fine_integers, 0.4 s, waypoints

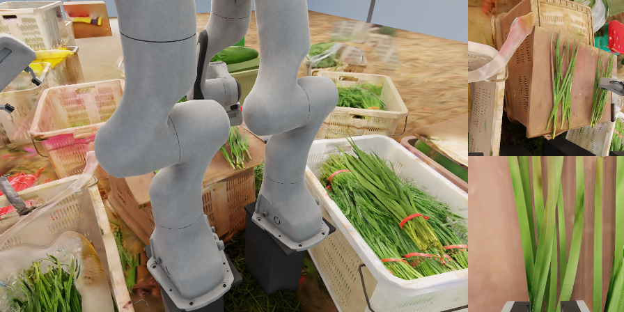R 432 -171 43, 0 0 -100, -20 -98 0, 19. L 366 393 344, 5 -57 -82, 8 -82 57, 78. Camera -476 284 603, 72 -42 -55, -50 -86 0
43201,-17079,4333,31257,-3137,-50,1907,36594,39303,34386,25324,1181,328,7800

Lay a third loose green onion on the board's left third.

43169,-17150,1170,31304,-3144,54,1981,36588,39289,34386,25329,1181,327,7800
